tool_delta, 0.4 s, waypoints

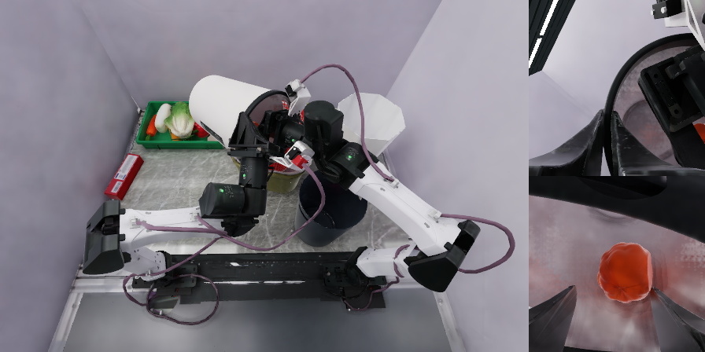R -1 479 418, -71 21 67, 68 42 60, 77. L -29 372 361, 10 -48 87, 59 73 33, 9. Camera 864, 2 86 51, 100 -2 0

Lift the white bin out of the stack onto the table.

R497502485500499500501 L500500500500500500491
